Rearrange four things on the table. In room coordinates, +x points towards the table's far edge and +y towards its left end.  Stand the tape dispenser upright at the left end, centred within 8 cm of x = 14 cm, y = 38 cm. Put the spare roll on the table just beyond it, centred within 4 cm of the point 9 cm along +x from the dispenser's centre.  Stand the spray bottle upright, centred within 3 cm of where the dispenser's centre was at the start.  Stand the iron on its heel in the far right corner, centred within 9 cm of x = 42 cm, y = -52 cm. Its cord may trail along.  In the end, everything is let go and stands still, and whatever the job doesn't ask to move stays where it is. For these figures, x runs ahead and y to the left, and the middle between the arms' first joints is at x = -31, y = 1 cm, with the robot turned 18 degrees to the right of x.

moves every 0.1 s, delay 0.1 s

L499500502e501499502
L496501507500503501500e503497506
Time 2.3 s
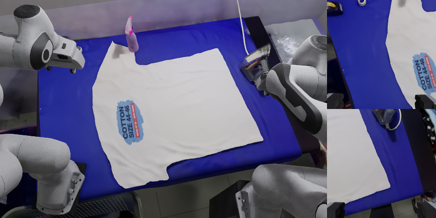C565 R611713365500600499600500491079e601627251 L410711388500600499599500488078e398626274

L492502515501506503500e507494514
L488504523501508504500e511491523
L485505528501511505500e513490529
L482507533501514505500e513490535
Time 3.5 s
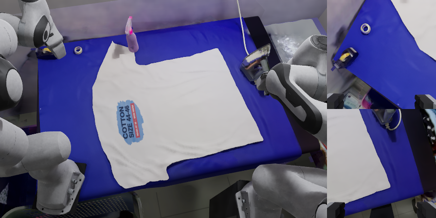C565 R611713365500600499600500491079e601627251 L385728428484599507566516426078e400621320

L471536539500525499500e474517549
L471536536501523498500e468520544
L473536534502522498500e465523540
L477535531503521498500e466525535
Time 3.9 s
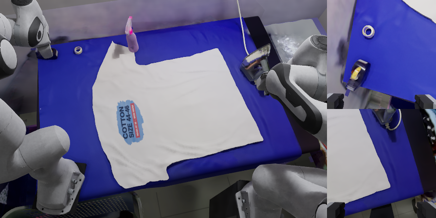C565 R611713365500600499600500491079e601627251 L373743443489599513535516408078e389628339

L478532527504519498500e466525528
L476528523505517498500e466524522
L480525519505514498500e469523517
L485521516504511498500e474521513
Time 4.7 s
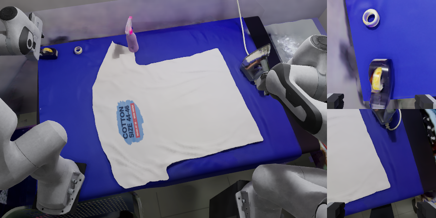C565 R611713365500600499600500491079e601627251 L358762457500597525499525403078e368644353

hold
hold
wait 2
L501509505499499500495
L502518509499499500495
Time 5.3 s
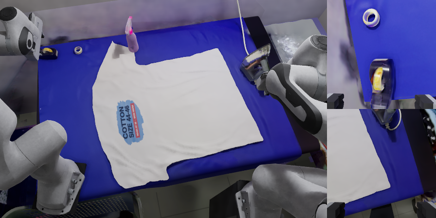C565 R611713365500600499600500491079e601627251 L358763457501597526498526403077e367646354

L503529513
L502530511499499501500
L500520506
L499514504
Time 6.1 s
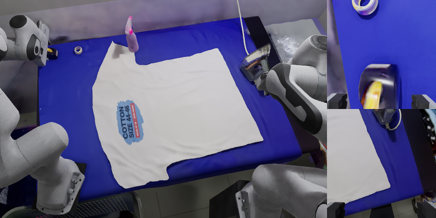C565 R611713365500600499600500491079e601627251 L359779461501597524499524403071e366656363

L499504502
L500506501
L500509501
L500508502
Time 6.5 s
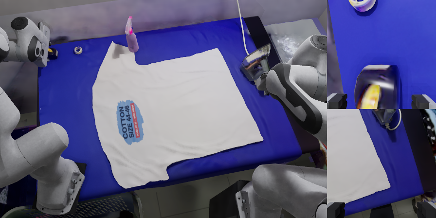C565 R611713365500600499600500491079e601627251 L359782461500597524499524403071e366657365

L499505501
L499504501
L500505501
L500504501501500500460
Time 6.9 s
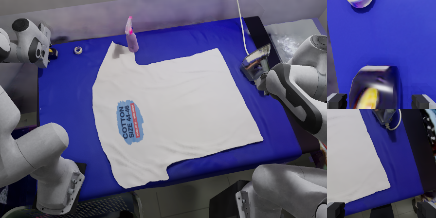C565 R611713365500600499600500491079e601627251 L359784461500597524499524403071e365659365

L500502502501500500460
L499501501500500500460
L499501500499500501460
L499501500500500501460
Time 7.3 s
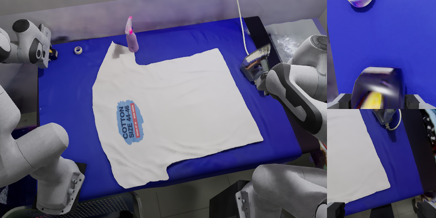C565 R611713365500600499600500491079e601627251 L359784462501597524499524403053e365659366

L499501500500500500460
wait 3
L501491497
L503481494
L509475483
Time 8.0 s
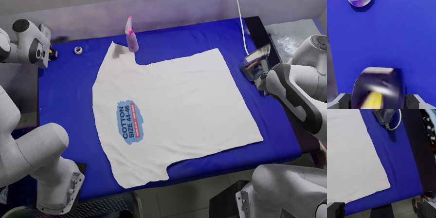C565 R611713365500600499600500491079e601627251 L359783461500597524499524403053e366658365

L514477474
L518489467500497500490
L517496467501496500490
L515498470501497501490
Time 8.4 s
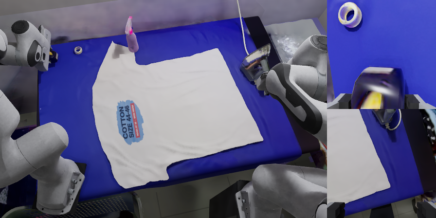C565 R611713365500600499600500491079e601627251 L364777451500597523501523403053e369649359

L516496470501497500490
L516496469500497500490
L515496469500497500490
L515496470501496501490
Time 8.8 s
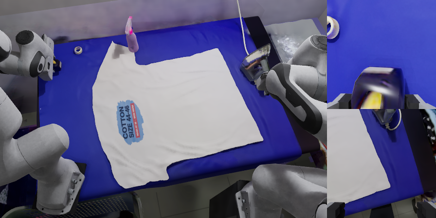C565 R611713365500600499600500491079e601627251 L371777438499597523505523403053e375643357

L516496470501496501490
L517497469501497500490
L516497469501497500490
L514497469501497500490
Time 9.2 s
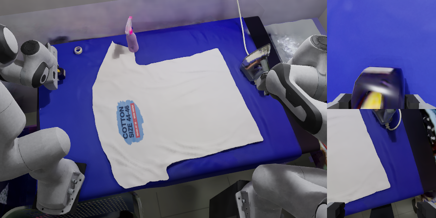C565 R611713365500600499600500491079e601627251 L378777426498597523510523403053e383638354

L516496470501497501490
L517496470501497500490
L515496469501496500490
L515497469500496500490
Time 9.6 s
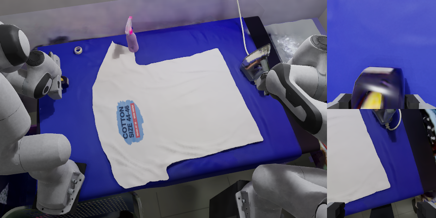C565 R611713365500600499600500491079e601627251 L384777413497597523514524404053e392635352

L515497469501496500490
L517497470501497500490
L515498470501497500490
L508497483
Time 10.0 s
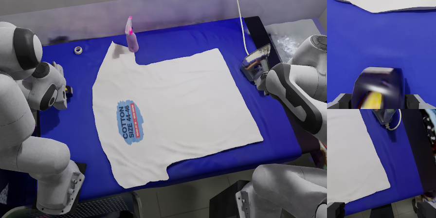C565 R611713365500600499600500491079e601627251 L390777400496597523519523405053e401633350

L505501490
L504506490
L506509486
L507507489
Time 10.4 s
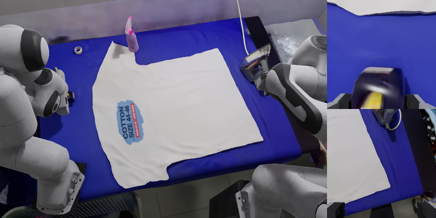C565 R611713365500600499600500491079e601627251 L393779395495597523519523405053e405633351

L503502496
L501502498
L502504497
L503506496
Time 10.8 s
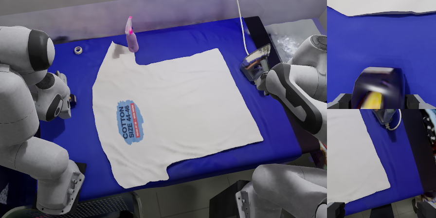C565 R611713365500600499600500491079e601627251 L394781393495597523519524405053e407635354

L504506496
L503503497
L502503499
L501502500
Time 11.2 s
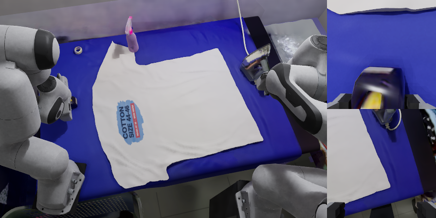C565 R611713365500600499600500491079e601627251 L395784391495597523519524405053e408638357

L501501500501499500519
L501500500501499500519
L501500500500500500519
hold
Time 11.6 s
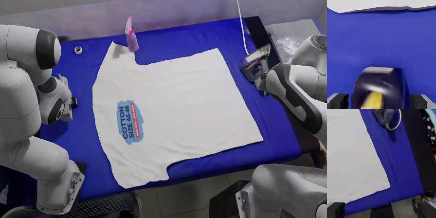C565 R611713365500600499600500491079e601627251 L395784391495597524520524405070e409639357

hold
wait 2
L501489500
L500478500
L499464504499495499500
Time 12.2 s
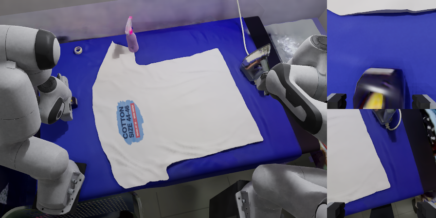C565 R611713365500600499600500491079e601627251 L395782392495597524519524405072e408637354

L499459507498491499500
L501467518498488499500
L502477525497485498500
L499493533497484498491
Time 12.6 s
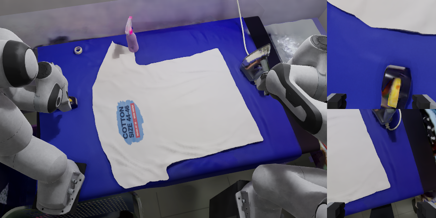C565 R611713365500600499600500491079e601627251 L395768397494598521534522409072e404625336

L499500536497485498491
L499504535497485498500
L501505534497485498500
L502502535498485498500
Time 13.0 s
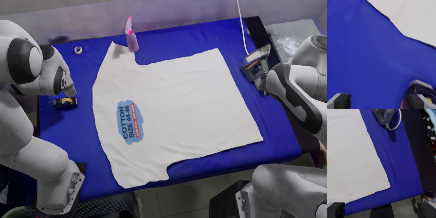C565 R611713365500600499600500491079e601627251 L394767411493598516555517418062e405627340

L499502535498484498500
L499503534497484498500
L501503535497485497500
L500503536497485497500
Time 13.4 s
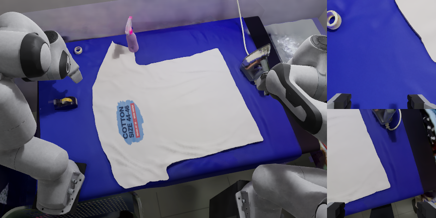C565 R611713365500600499600500491079e601627251 L394767425493599511573513433062e408631347

L499503535498485497500
L500503535497485498500
L501503535497485498500
L500503536497485498500
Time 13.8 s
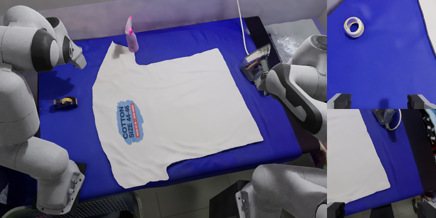C565 R611713365500600499600500491079e601627251 L394768439495600507587508451062e409637355

L499502536498484498500
L499502533498485498500
L500502528498488498500
L499502522498491498500
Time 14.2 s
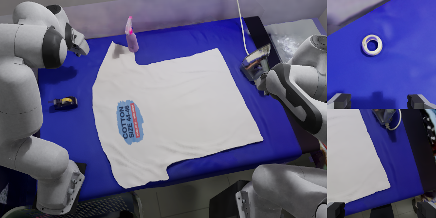C565 R611713365500600499600500491079e601627251 L393769453497600503596504471062e411644363

L499502518498493498500
L500501515499494499500
L501501512499495499500
L501501509499496500500
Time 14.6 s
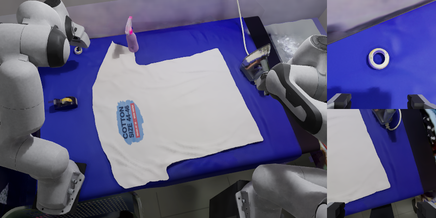C565 R611713365500600499600500491079e601627251 L393770460499600501598501481062e411648367

L500501508499496499500
L499501508500497500500
L499501506500498500500
L500501506500497500500
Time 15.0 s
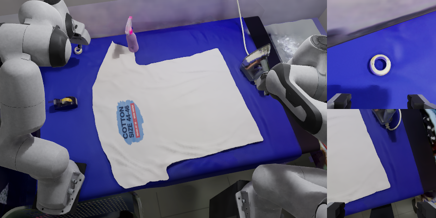C565 R611713365500600499600500491079e601627251 L393770463499600500599501486062e411650368

L500500507499497499500
L499501505
L499501502
hold
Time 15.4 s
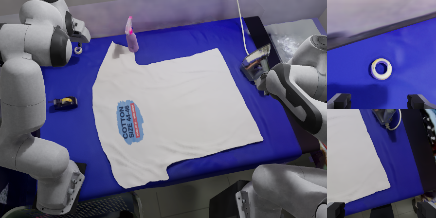C565 R611713365500600499600500491079e601627251 L393770465500600499599500489062e411652369

hold
hold
hold
L501509505
L502519509
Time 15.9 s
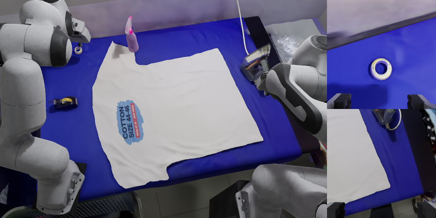C565 R611713365500600499600500491079e601627251 L393770465500600499599500489062e411653370

L503527513
L502524512
L501516509
L501509506
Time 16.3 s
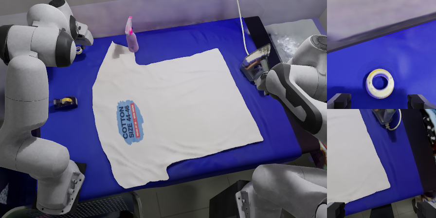C565 R611713365500600499600500491079e601627251 L394780469500600499599500489062e411659375

L501510503
L500510502
L500510501
L500508502
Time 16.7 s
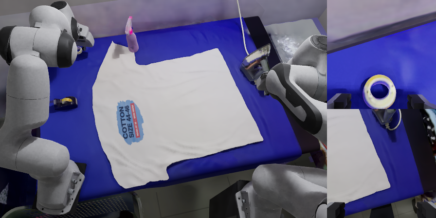C565 R611713365500600499600500491079e601627251 L394784469500600499599500489062e411662377

L501507502
L500505501
L500505501
L500505501
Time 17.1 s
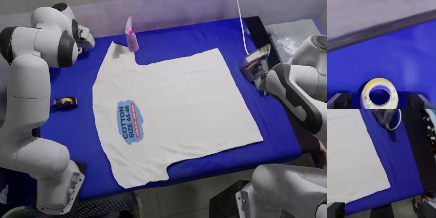C565 R611713365500600499600500491079e601627251 L394786470500600499599500489062e411664378

L500504501500500500460
L500502501500500500460
L500500501500500500460
L500500501500500500461
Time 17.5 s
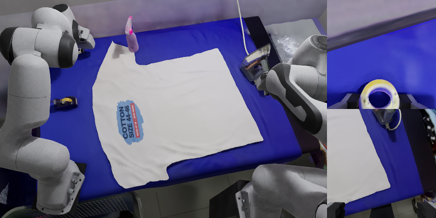C565 R611713365500600499600500491079e601627251 L394787470500600499599500489039e411665378

L500500500500500500461
L500500500500500500461
L499491497
L499481493
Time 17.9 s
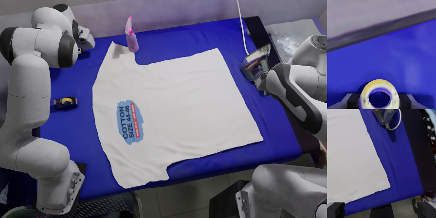C565 R611713365500600499600500491079e601627251 L394787470500600499599500489039e410664377

L497478481
L495482470
L493494463
L493499463
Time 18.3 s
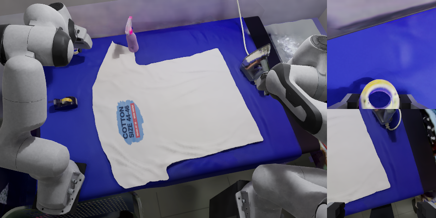C565 R611713365500600499600500491079e601627251 L392780462501600499599499489039e410656373

L494500466
L495498467
L495498466
L495499466
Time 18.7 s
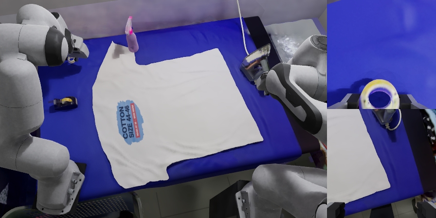C565 R611713365500600499600500491079e601627251 L390780448500600499599500489039e409648367

L494500466
L494499466
L494499467
L495498466
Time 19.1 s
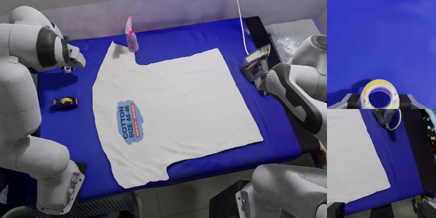C565 R611713365500600499600500491079e601627251 L387780434500600499599500489039e407642362

L495499466
L495499467
L497499481
L498504487
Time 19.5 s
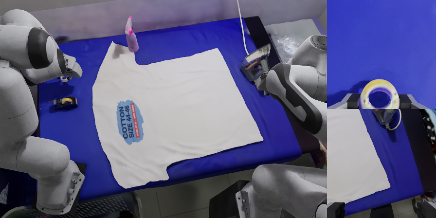C565 R611713365500600499600500491079e601627251 L385780421500600499599500489039e405638357

L499509489
L497511485
L497508488
L500503494
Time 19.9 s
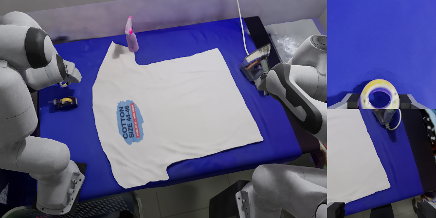C565 R611713365500600499600500491079e601627251 L385783416500600499599500489039e404638357

L500504496
L500505496
L499507495
L498507495
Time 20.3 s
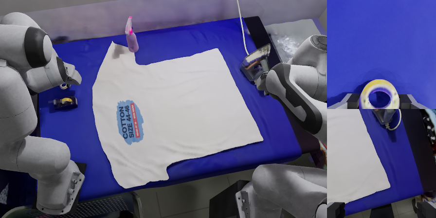C565 R611713365500600499600500491079e601627251 L385785414500600499599500489039e403639358

L499505497
L500505498
L500504499
L500503500501500500519
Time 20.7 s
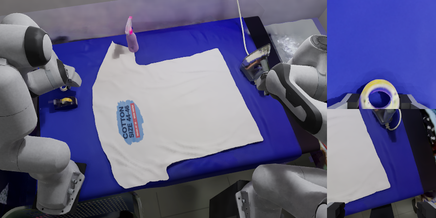C565 R611713365500600499600500491079e601627251 L384787413500600499599500489039e403640359

L500501500501500500519
L500500500500500500519
L500500499500500500505
hold
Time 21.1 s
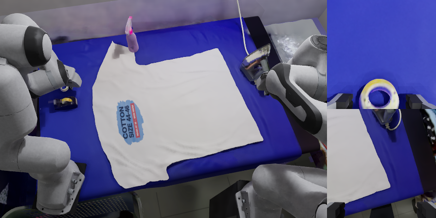C565 R611713365500600499600500491079e601627251 L384787413500600500599500489058e402640359

hold
L501489500
L502479501
L515466509501501500500
L526463517502501500500
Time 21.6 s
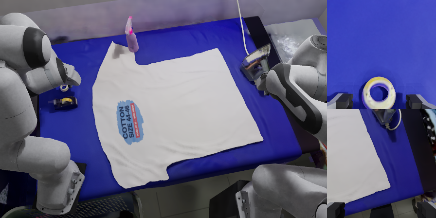C565 R611713365500600499600500491079e601627251 L385782414500600501599500489058e404637356

L535464523504500500500
L534466523504500499500
L532465523504500499500
L532464523504500500500
